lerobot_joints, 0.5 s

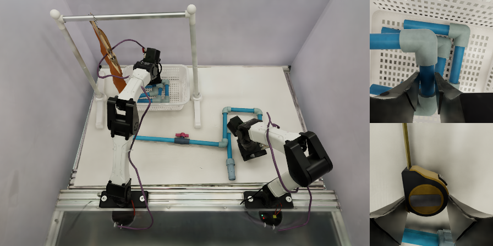R joints 29 89 46 -55 26 109, 208 -240 26, 8 -44 -89, -98 -20 1, 55. L joints -12 134 123 -43 -13 -20, 565 213 110, 60 11 -79, 19 -98 2, 21. Camera -164 49 967, 49 0 -87, 0 -100 0
{"right_j1.pos": 28.8, "right_j2.pos": 89.4, "right_j3.pos": 46.5, "right_j4.pos": -55.3, "right_j5.pos": 25.7, "right_j6.pos": 109.4, "right_grip.pos": 64, "left_j1.pos": -12.4, "left_j2.pos": 133.9, "left_j3.pos": 122.6, "left_j4.pos": -42.7, "left_j5.pos": -13.2, "left_j6.pos": -19.6, "left_grip.pos": 24}

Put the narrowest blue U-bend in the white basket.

{"right_j1.pos": 28.8, "right_j2.pos": 89.4, "right_j3.pos": 46.2, "right_j4.pos": -55.3, "right_j5.pos": 25.7, "right_j6.pos": 109.4, "right_grip.pos": 96, "left_j1.pos": -12.4, "left_j2.pos": 136.4, "left_j3.pos": 120.2, "left_j4.pos": -39.5, "left_j5.pos": -12.5, "left_j6.pos": -20.9, "left_grip.pos": 0}
